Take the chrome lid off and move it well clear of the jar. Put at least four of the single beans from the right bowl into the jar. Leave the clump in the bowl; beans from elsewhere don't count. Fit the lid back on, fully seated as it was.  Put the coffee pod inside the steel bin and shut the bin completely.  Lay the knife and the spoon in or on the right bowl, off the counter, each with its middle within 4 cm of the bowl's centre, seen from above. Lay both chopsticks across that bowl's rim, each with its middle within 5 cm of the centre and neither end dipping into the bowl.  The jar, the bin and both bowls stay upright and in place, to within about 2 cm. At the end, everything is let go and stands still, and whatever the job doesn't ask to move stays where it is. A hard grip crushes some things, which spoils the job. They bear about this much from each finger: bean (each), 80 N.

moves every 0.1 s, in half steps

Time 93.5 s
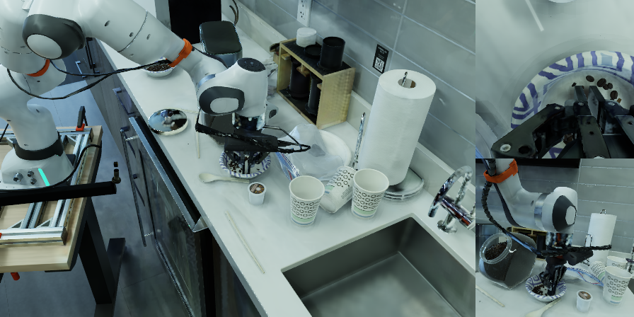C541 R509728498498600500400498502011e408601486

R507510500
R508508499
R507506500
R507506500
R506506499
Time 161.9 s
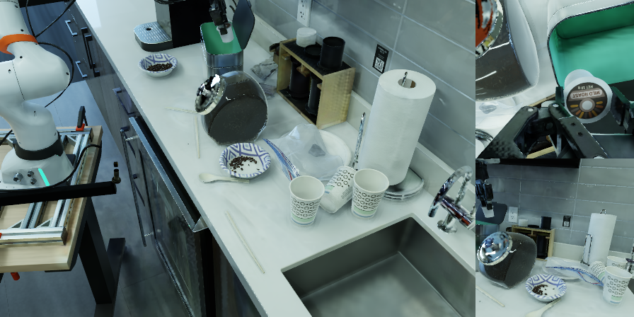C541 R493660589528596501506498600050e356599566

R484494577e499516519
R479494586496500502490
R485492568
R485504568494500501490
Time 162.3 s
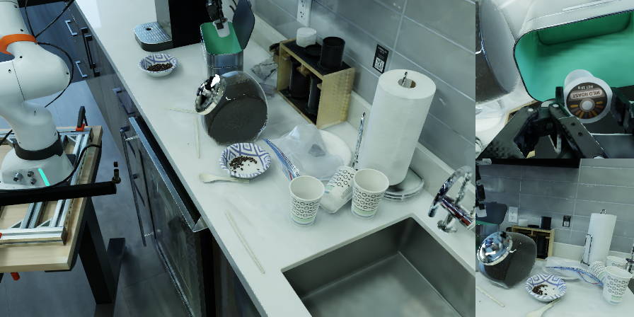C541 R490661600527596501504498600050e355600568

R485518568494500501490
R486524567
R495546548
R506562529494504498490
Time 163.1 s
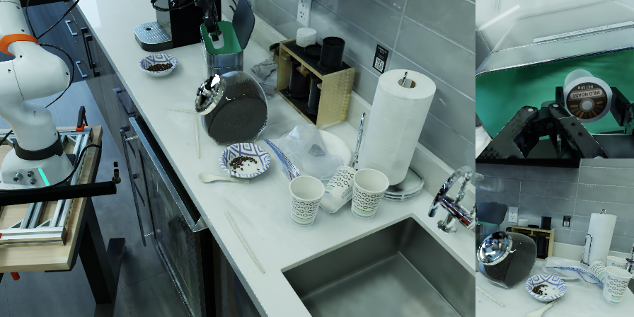C541 R485679609522598499504500600050e357605573

R517570500499502529490
R511570505502500538490
R509552511501498536490
R512556514503496527490
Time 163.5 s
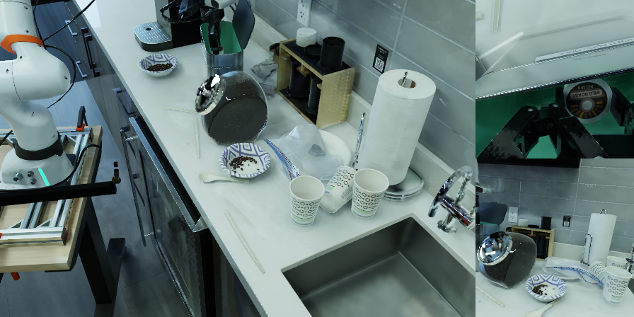C541 R486691607507600499506501600050e366608574

R511560515501496518490
R505568516501496513490
R505552514499496509490
R509548511
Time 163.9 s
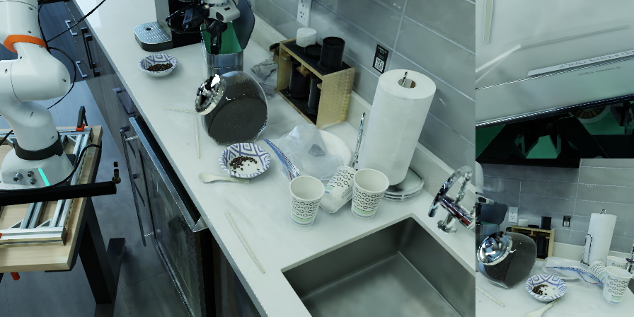C541 R485701608500600500505500600050e371610576

R513542509
R516540509
R517538507
R516534505
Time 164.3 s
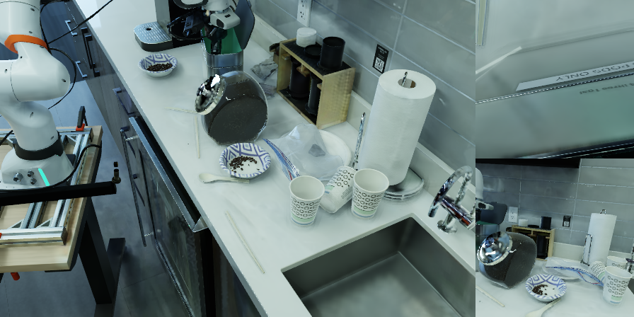C541 R485707609500600500505500600050e372613578

R515528503
R515524503
R514520505
R514520505
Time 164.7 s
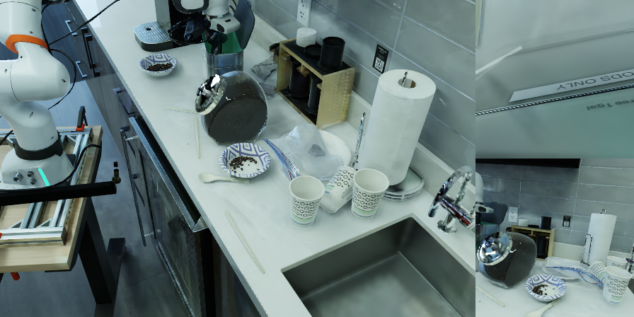C541 R485710609500600499505501600050e373614579

R512520504
R512514504
R512510504
R512504507
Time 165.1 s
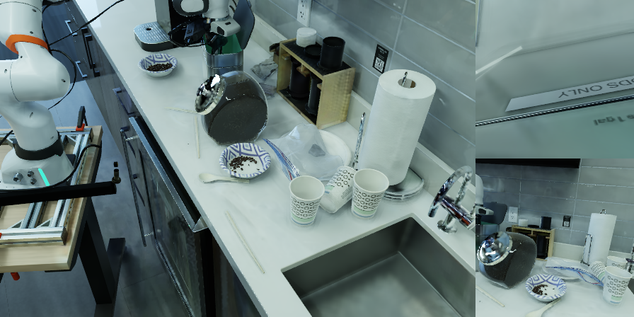C541 R485712608500600499505501600050e373615579

R512502507
R512502507
R511500505
R510498507
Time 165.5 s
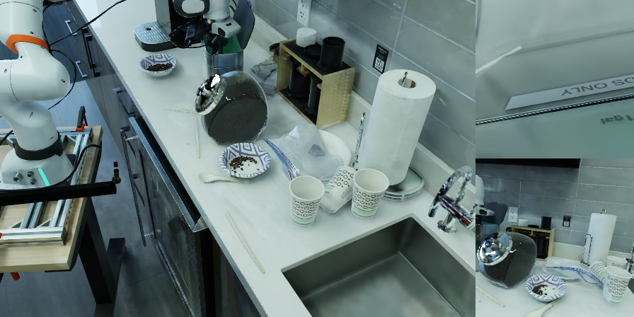C541 R486713608500600499504501600050e373615579

R507496507
R505496506
hold
hold
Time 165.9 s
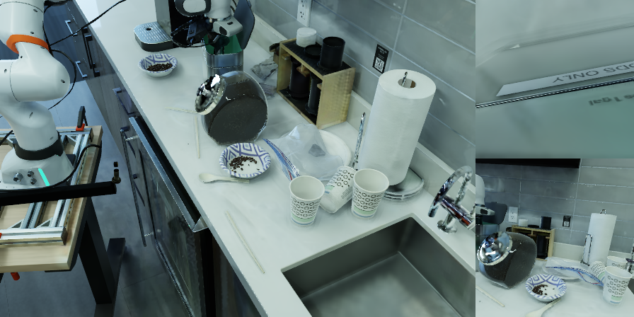C541 R487712609500600500504500600050e374616579

R497502498
R495502496
R497502498
R497500498
R497500498
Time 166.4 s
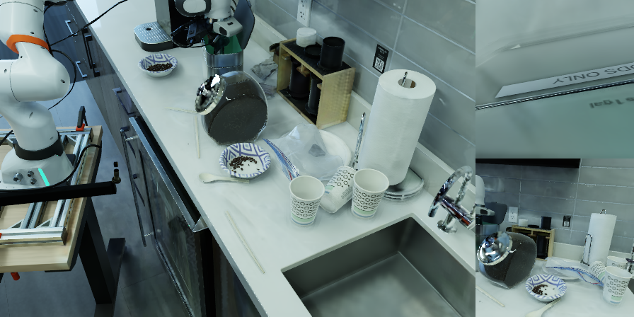C541 R487713609500600500503500600050e374616579

hold
hold
hold
hold
R500498500500502500514
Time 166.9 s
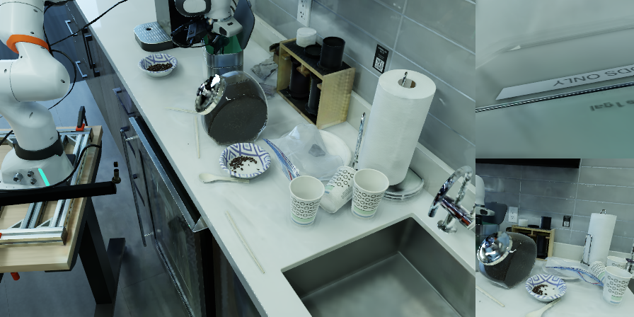C541 R487713609500600500503500600050e374616579

R500498500500502500512
R500498500500502500512
R500498500500502500506
hold
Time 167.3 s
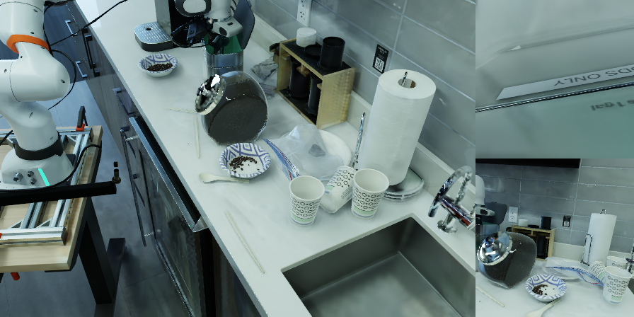C541 R487713609500600500504500600062e374616579

hold
hold
hold
hold
hold
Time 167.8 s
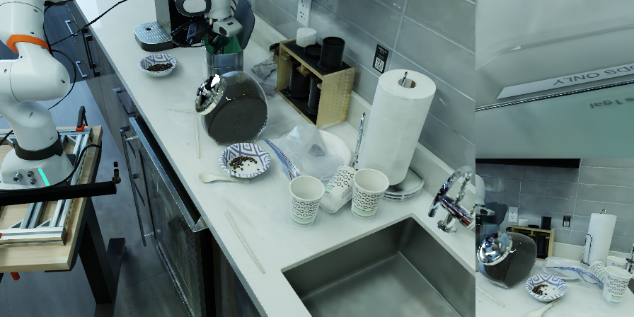C541 R487713609500600500504500600062e375616579

hold
R500452500
R500406500
R498366499500498493500
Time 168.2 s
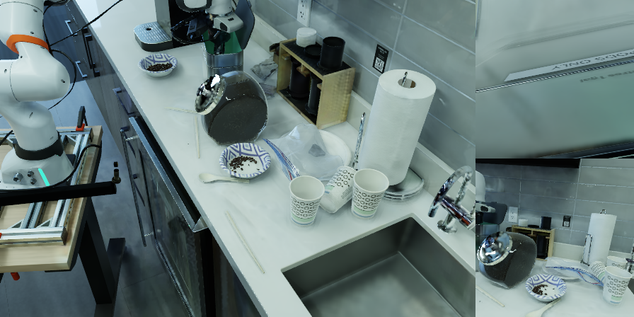C541 R488706609500600500505500600062e373615579

R494344498498498486500
R488342499498498472500
R482348497498498462500
R482380494494490461500
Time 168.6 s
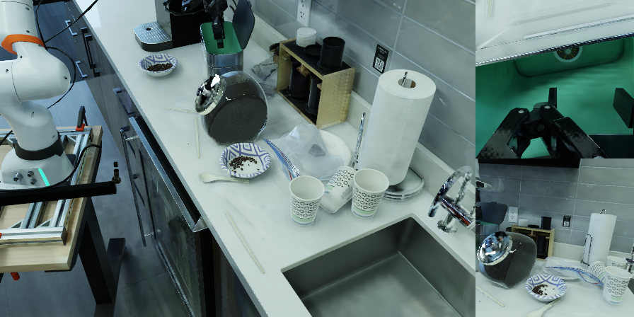C541 R489681611515599500504500600062e365609575

R484412488491482464500e408474480
R490450483484470474500
R500472476478458479500
R508484471474452481500
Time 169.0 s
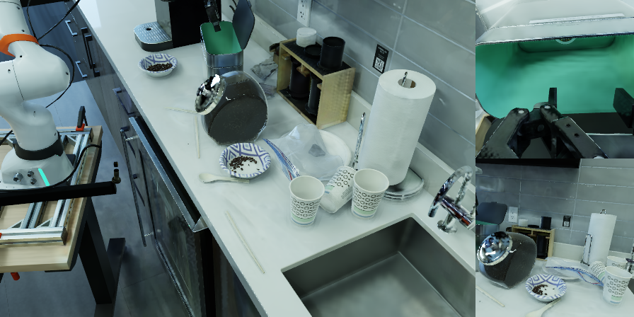C541 R487669613528596498491505599062e355606573

R511486471473448483500
R509484474472446484500
R506480478472444484500
R506480482473444486500
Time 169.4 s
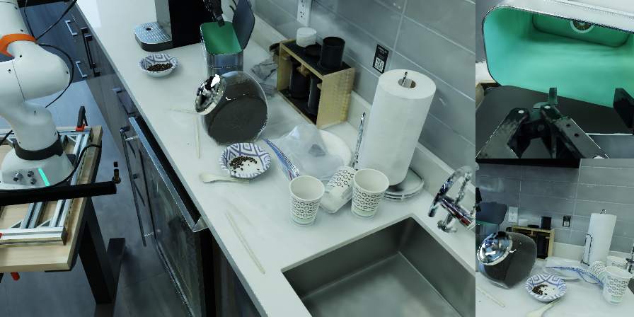C541 R489665611536593494469518593062e352605573

R505480484473444486500
R503482485475444487500
R503482485475444487500
R505484486474442488500
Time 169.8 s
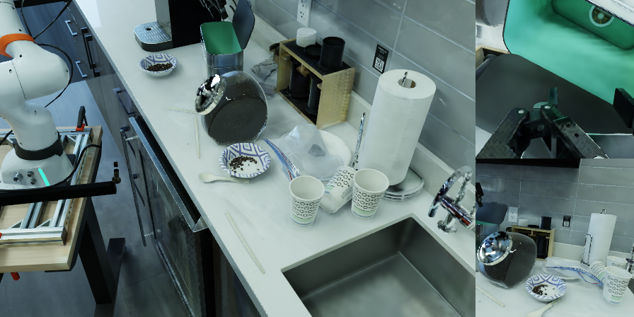C541 R490661611544589493449531580062e349604571

R507486488474442488500
R508490489475442490500
R510492490475442490500
R511492491475442490500
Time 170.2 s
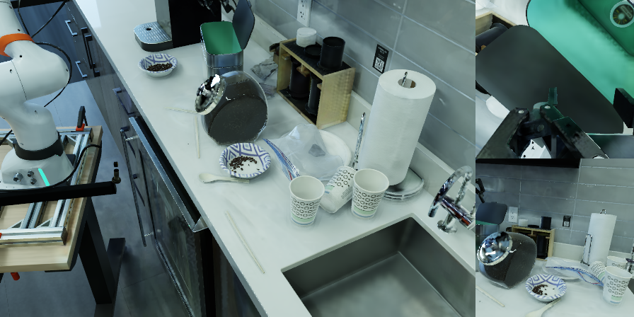C541 R492656611551586495434544561062e348602569

R515492493475442490500
R520492497475442490500
R524494498475442490500
R529496501475440490506
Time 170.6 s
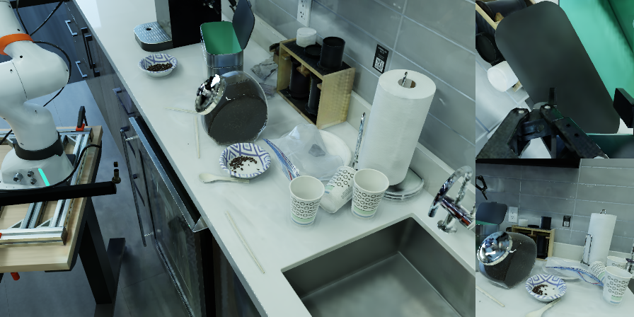C541 R495653611557582497425553541062e348599566

R534500505475440490506
R535506510477442491507
R535510510479448492500
R533512509483454493500
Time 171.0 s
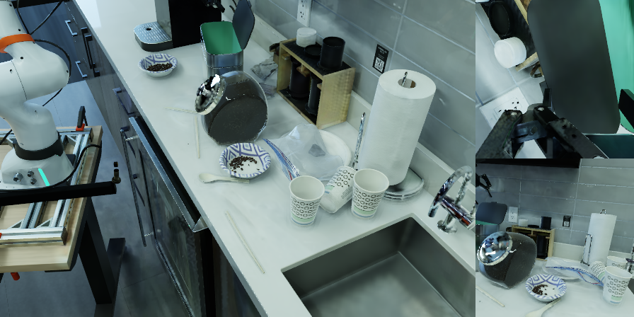C541 R501651611561579503421560513071e352595562

R523512509488466496500
R519512511491470496500
R516510512489472495500
R519506514489470495500
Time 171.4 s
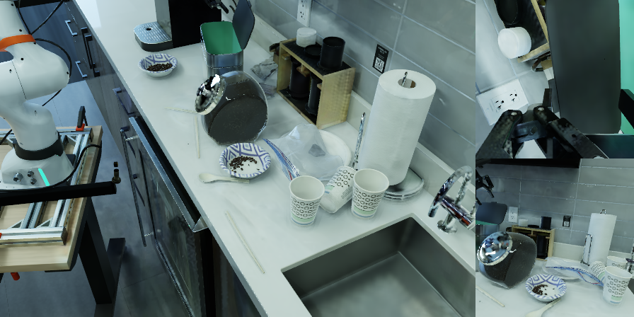C541 R503651611562578506421562503071e356593559

R521506512488470493500
R522504514490470493500
R518502513492474494500
R511502513495480496500
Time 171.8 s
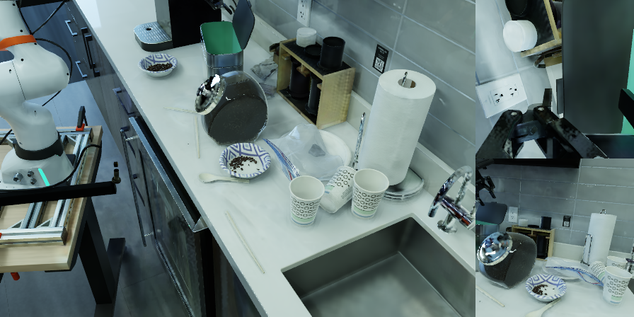C541 R506651611563577508423563492071e358592558

R505502514497484498500
R502502514498488496500
R502502514498488496500
R503504512498488496500
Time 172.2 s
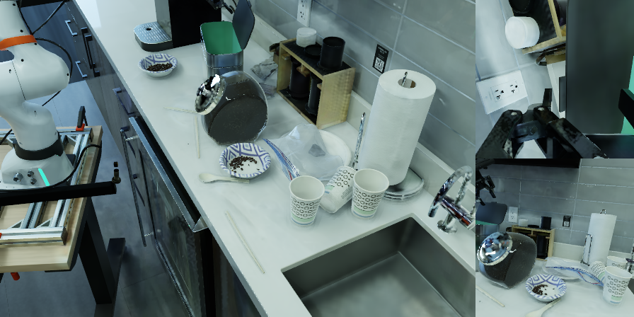C541 R506651612563577509424564490071e359592557

R501506508498490499500
R500506503
R500504500
R498504499
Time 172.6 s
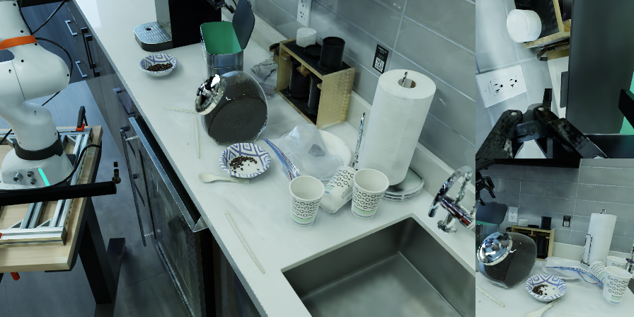C541 R507651613563577511425564487071e360591555

R498504499
R498506499
R498504499
hold
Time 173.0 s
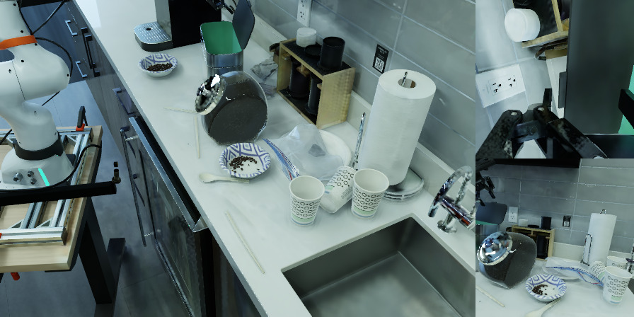C541 R507651613563577512424564487071e361591555

hold
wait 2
R513514499
R526530502
R539544504
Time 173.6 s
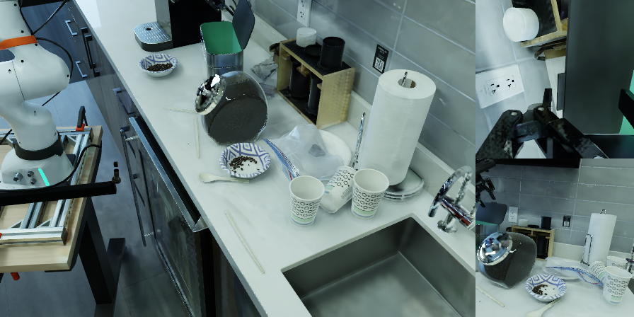C541 R508654613563577512424564486071e362591555

R546550504
R539532504
R528512506
R496492505501502498489
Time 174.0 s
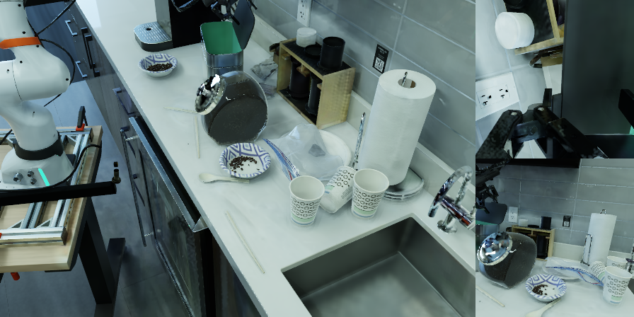C541 R512660612563577511424564486071e367592557

R469482505501502498489
R443474500501502498481
R422474495502502501489
R408482487500504503480
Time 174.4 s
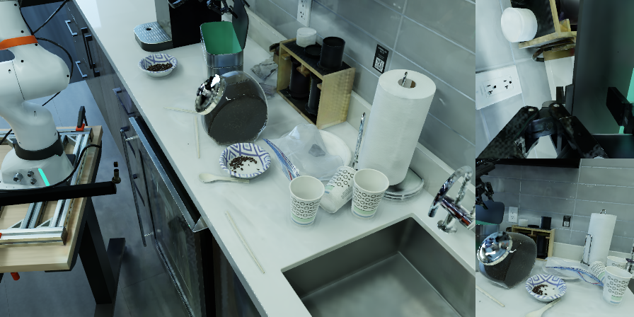C541 R506655613565575512426566485048e360591555

R400490481502504504489
R399508476501506506488
R400522471499506504500
R410542471500508503500
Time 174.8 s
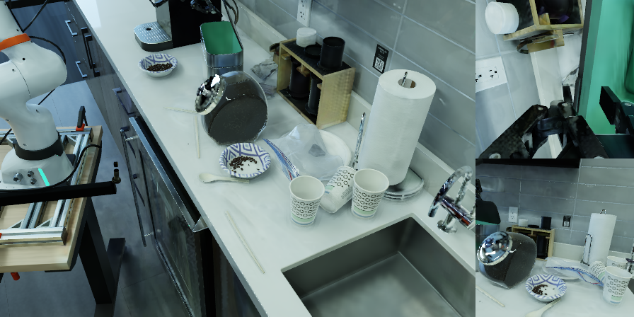C541 R492656612563577513425564484036e349589551

R420554471500508500500
R445540477501508498500
R459540478502508497500
R470534480502510497500
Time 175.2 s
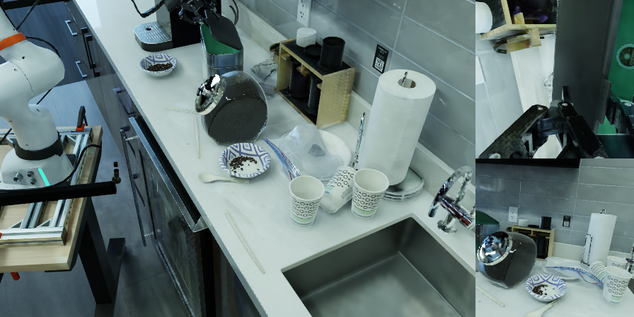C541 R483665610562577512424563483036e343589550

R474532481504508498500
R476530485504508498500
R478526489504508498500
R480522493504508498500
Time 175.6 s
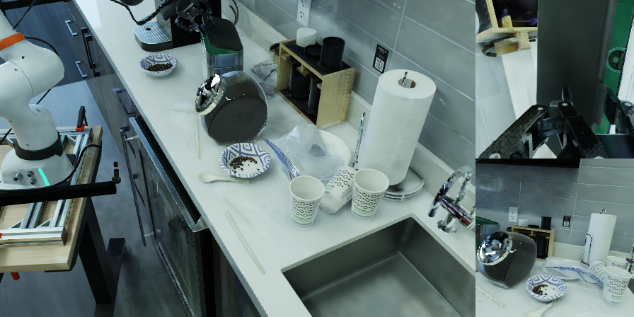C541 R480670608562578511424563484036e341590550

R484518495504508498500
R488510496504508498500
R488508496504506498500
R488508496505506496500
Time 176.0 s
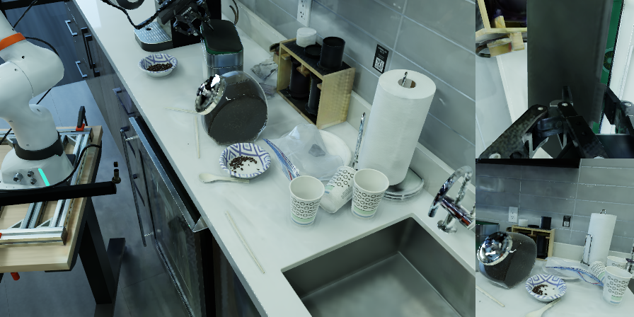C541 R478673608562577511424563484036e341590550

R487510498505506496500
R487512498504506498500
R487512498503508500500
R488512496503508502500
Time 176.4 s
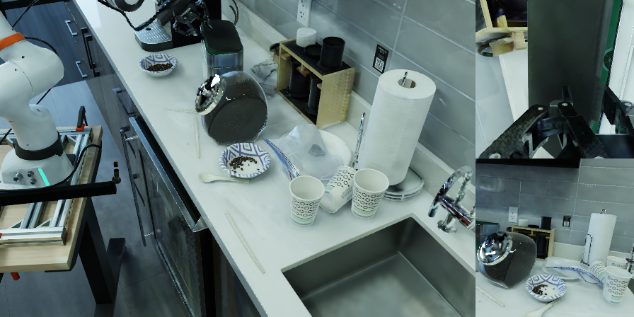C541 R478673608564576512426565484036e340590550

R488512496503508502500
R488512496503506502500
R488512496503506502500
R488512496503506502500
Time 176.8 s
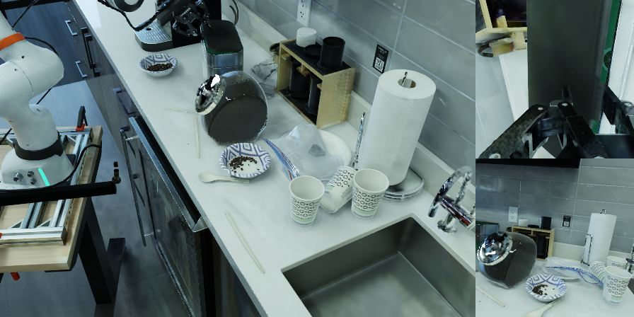C541 R478673608564576512425565485036e340590550

R488512496502506501500
R488512496502506501500
R494506495
R499500494
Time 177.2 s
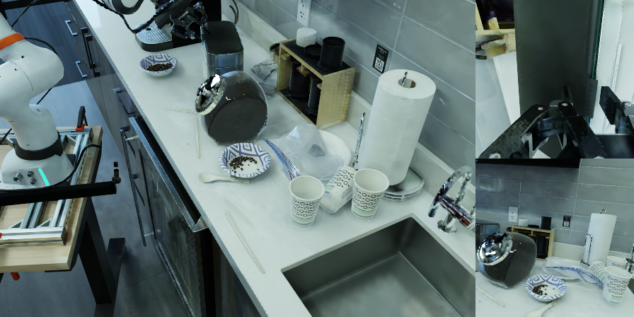C541 R476676607563577511424564487036e338591551

R504490498
R506488502
R505488504
R505490504
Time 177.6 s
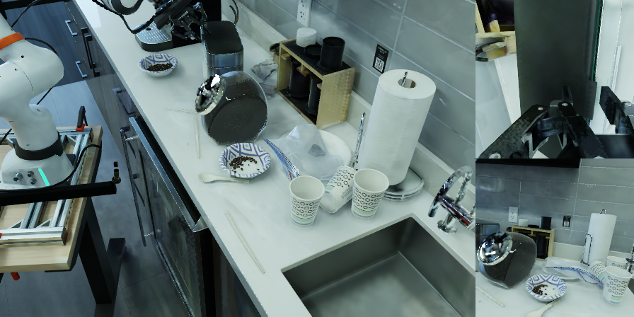C541 R476675607564576510425565487036e338592551

R505490504
R503492502
R502496504
hold
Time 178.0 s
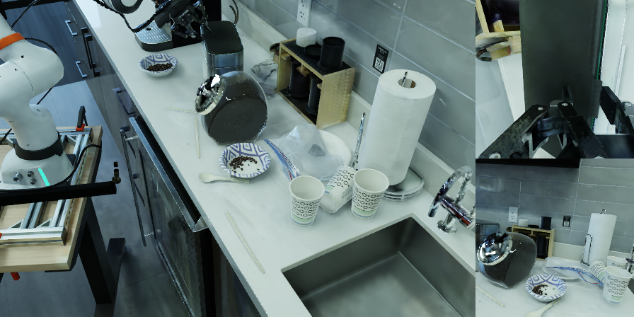C541 R477674607564576511425565488036e338592551

hold
hold
hold
hold
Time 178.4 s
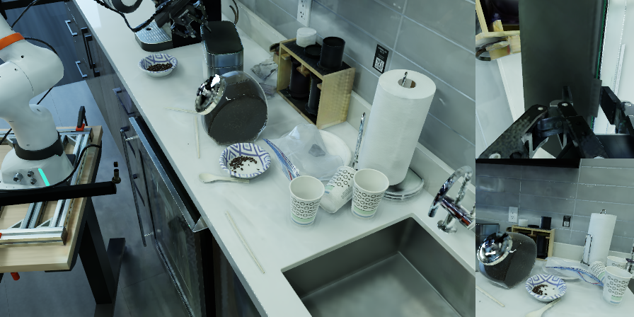C541 R477674607564576511425565488036e337592551

R475504494
R448504490
R440510481504510505500
R441518472505522506500
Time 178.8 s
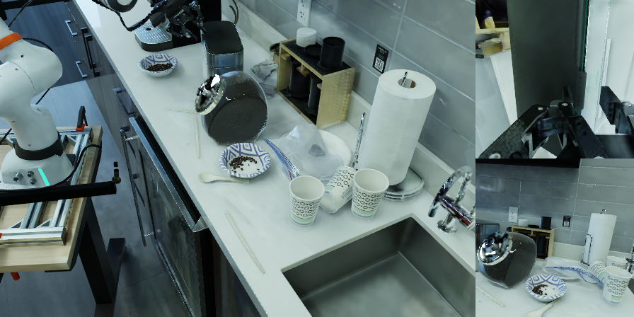C541 R472674608562578511423563488036e335591549

R457524464510536507500
R471526459510546507500
R480528456511550508500
R485530457511552508500
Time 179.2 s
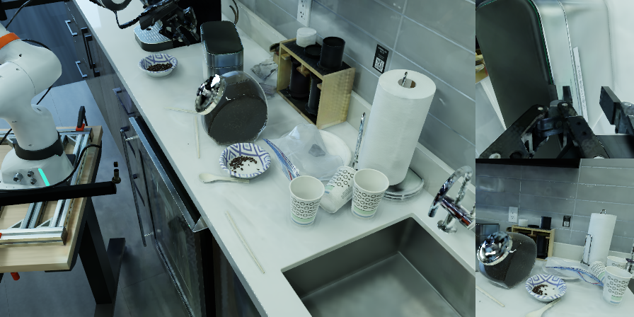C541 R466679604557582504418557509036e328595551

R491532459513554509500
R495532459513554509500
R497532463513554509500
R496530468513554509500
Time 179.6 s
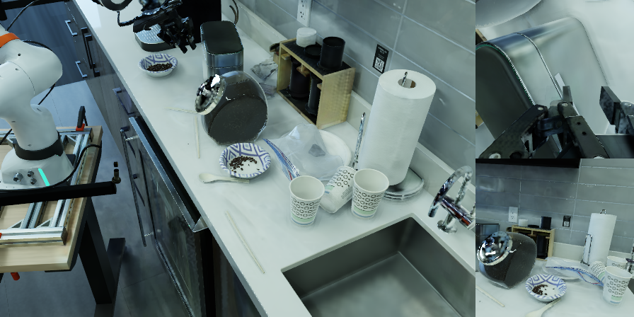C541 R463684598551586496420549535036e326599555

R497530470513552509500
R497530470513552509500
R497532470513552509500
R497532470512552511500
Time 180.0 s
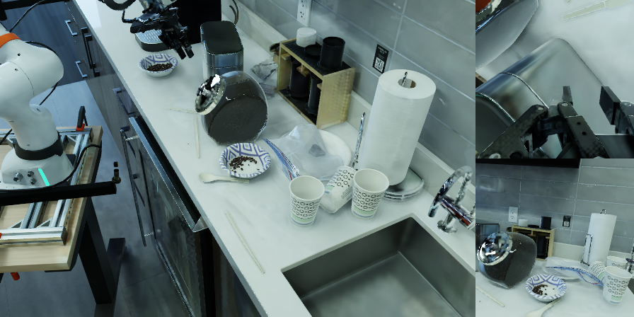C541 R461688594543590491428540557036e326601558

R497532470512552511500e517512527
R498532472513554512500e520510524
R498534472513554512500
R497534473513552512500
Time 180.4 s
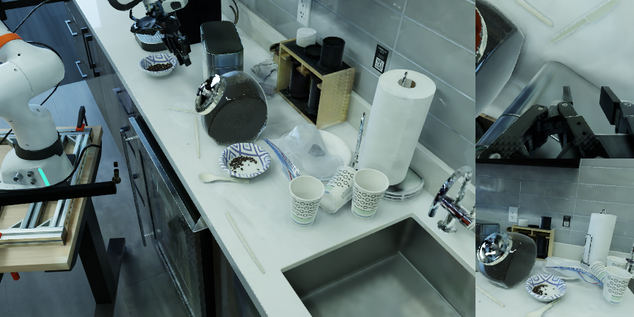C541 R460692591534593488441532575036e328602561

R497534473513552512505
R494534474513552512505
R494534474515552513500
R494536474515552513500
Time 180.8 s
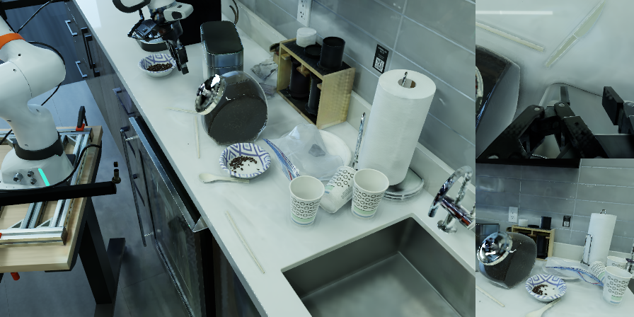C541 R458697586523597488463520591041e332602563

R494536474515552513500
R494536474515552513500
R493536475515552513500
R492538474515552513500
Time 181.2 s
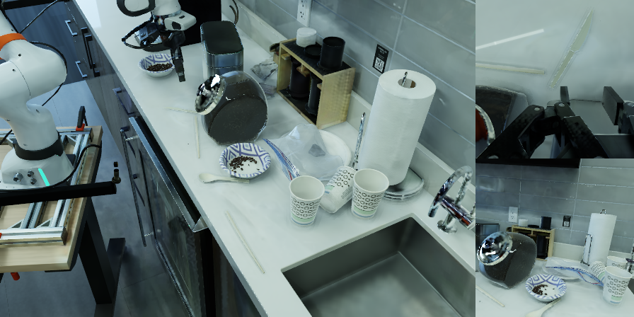C541 R457701583514598490483512598041e335602565

R494530481512538511500
R493530483510536510500
R493530483510534510500
R491530481510532510500
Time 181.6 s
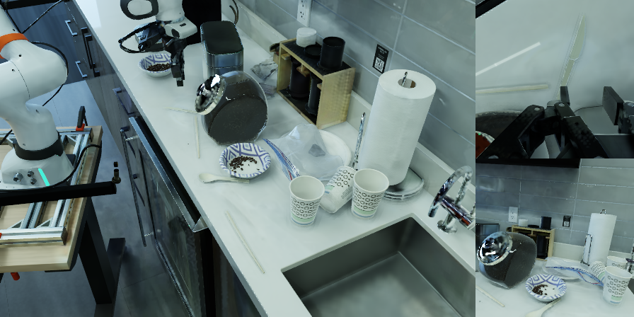C541 R456704581508599493502507600041e338602566

R493526483507524507500
R493526483507522507500
R492526484507524507500
R490526483509526509500
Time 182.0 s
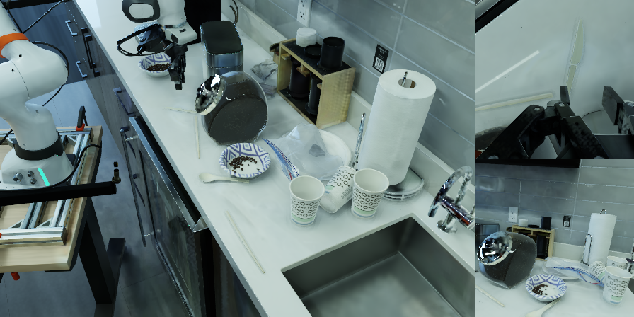C541 R455706579504600497514503599041e340601566

R491528481509526509500
R493524483507522507500
R495520486505514506500
R494516491502510504500
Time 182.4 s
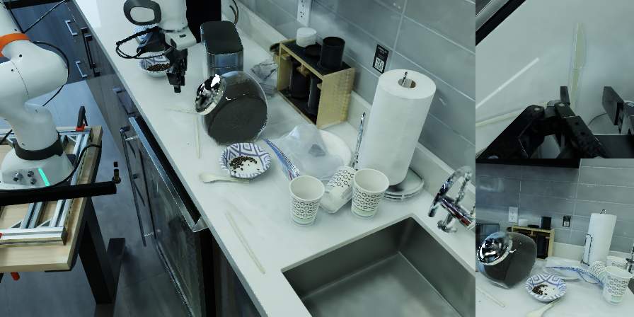C541 R455707578501600499522501598041e342601566

R495514494500506503500
R495514494
R495514494
R498512493
